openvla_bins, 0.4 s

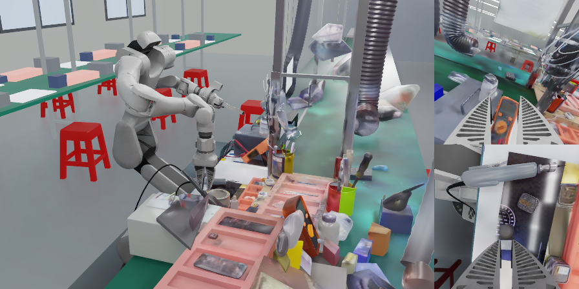R -51 190 1828, -1 94 34, 98 8 -18, 21. L 124 -170 2207, 89 43 -15, -19 4 -98, 55. Camera 859, 0 -94 -34

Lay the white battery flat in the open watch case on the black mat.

159 118 149 128 38 96 30 128 128 128 128 128 128 119
